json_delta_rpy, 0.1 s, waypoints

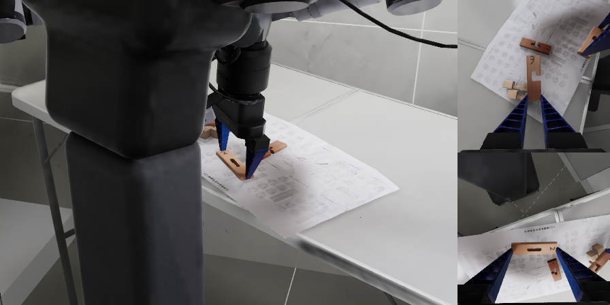R 191 5 46, -5 13 -99, 31 94 11, 90. L 281 171 50, 17 -50 -85, -94 -33 1, 28. Camera -636 -734 643, 66 60 -46, 67 -74 0

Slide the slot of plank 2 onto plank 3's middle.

{"right": {"position": {"x": 5.5, "y": -9.8, "z": 4.4}, "rotation": {"roll": 5.4, "pitch": 3.1, "yaw": -12.2}, "grip": 0.77}, "left": {"position": {"x": -1.1, "y": -20.1, "z": -0.3}, "rotation": {"roll": -0.2, "pitch": -0.3, "yaw": 0.0}, "grip": 0.17}}
